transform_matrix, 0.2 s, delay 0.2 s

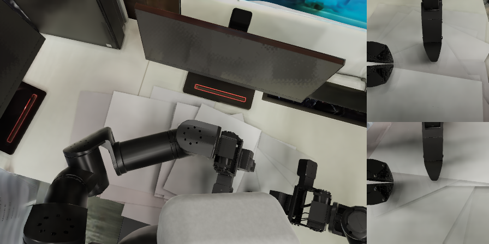R 197 -132 22, 3 58 -81, -4 -81 -58, 0. L 283 -119 24, -2 -38 -92, 5 92 -39, 0. Camera 146 54 1129, 21 5 -98, 22 -98 0
right matrix: 0.999 -0.043 0.033 0.197 -0.054 -0.810 0.584 -0.132 0.001 -0.584 -0.811 0.022; gripper: 0.000
left matrix: -0.998 0.054 -0.018 0.283 0.057 0.921 -0.385 -0.119 -0.004 -0.385 -0.923 0.024; gripper: 0.000

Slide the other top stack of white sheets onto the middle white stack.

right matrix: 0.999 -0.043 0.032 0.197 -0.053 -0.815 0.578 -0.134 0.001 -0.578 -0.816 0.021
left matrix: -0.999 0.049 -0.013 0.298 0.050 0.924 -0.379 -0.080 -0.007 -0.379 -0.925 0.025
